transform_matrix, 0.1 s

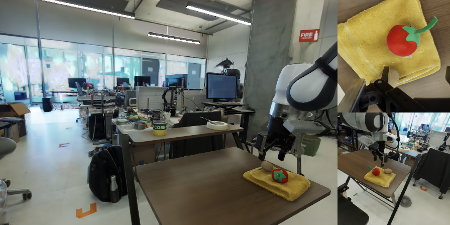R 628 -72 95, 11 2 -99, 23 97 5, 81. Camera 254 519 366, 90 -40 -17, -40 -92 3
matrix: -0.968 0.229 0.105 0.628 0.232 0.972 0.022 -0.072 -0.097 0.046 -0.994 0.095; gripper: 0.081

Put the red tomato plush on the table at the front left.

matrix: -0.808 0.580 0.103 0.591 0.582 0.813 -0.011 -0.094 -0.090 0.051 -0.995 0.102; gripper: 0.076
